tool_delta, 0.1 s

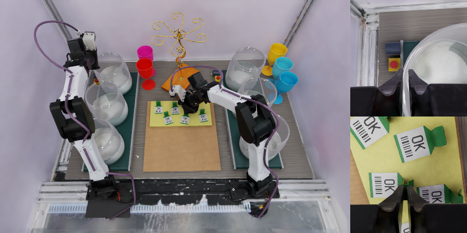R 30 907 543, -58 80 12, 22 1 98, 8. L -407 757 734, -7 56 83, 99 12 1, 7. Camera 955, -2 87 49, 100 2 0

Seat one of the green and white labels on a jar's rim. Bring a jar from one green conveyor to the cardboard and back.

R505500493498501499492 L507496494503499497493
